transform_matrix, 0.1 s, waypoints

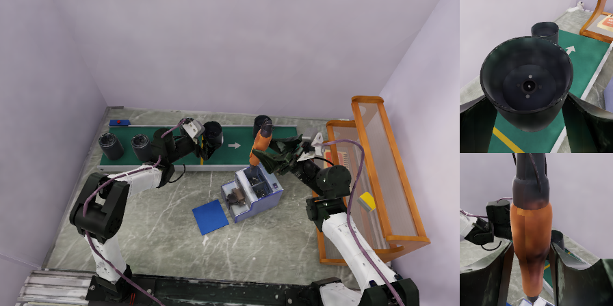R 330 -93 371, 50 81 30, 85 -52 -2, 38. L 483 62 185, 65 -76 -2, -76 -64 -7, 69. Camera -101 -22 985, 54 2 -84, 6 -100 2
right matrix: -0.145 0.853 0.501 0.330 -0.267 -0.522 0.810 -0.093 0.953 -0.016 0.304 0.371; gripper: 0.038
left matrix: -0.038 -0.761 0.647 0.483 -0.058 -0.645 -0.762 0.062 0.998 -0.067 -0.019 0.185; gripper: 0.069

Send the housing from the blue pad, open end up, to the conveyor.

right matrix: -0.144 0.849 0.509 0.329 -0.265 -0.529 0.806 -0.094 0.954 -0.019 0.301 0.369; gripper: 0.020
left matrix: 0.099 -0.796 0.597 0.491 -0.114 -0.605 -0.788 0.033 0.989 0.010 -0.150 0.150; gripper: 0.055
